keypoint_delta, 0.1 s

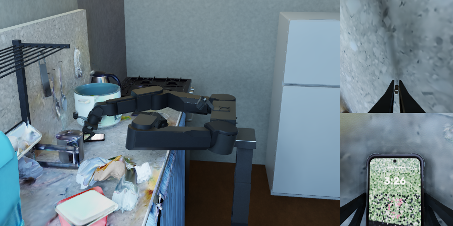R -438 808 1852, -47 88 -8, -12 2 99, 85. L -107 801 1745, -32 87 38, 73 48 -48, 7. Base. Camera 822, 0 34 94, 100 0 0

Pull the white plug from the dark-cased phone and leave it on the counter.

R500500498502500485497500514 L500500500511507493490493507 B500500500
